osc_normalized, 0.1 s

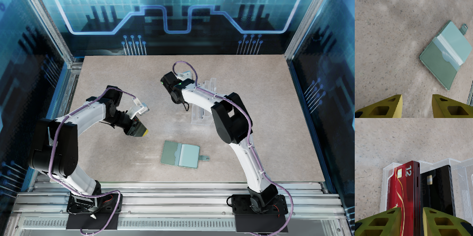R 482 -85 63, 61 -44 -66, -6 -86 51, 19. L 271 134 92, 0 -69 -73, -75 -48 46, 29. Camera -169 -12 933, 51 1 -86, 1 -100 -1

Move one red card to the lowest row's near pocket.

[0.000, 0.000, 0.000, 0.000, 0.000, 0.000, 0.61, 0.000, 0.000, 0.000, 0.000, 0.000, 0.000, 0.40]
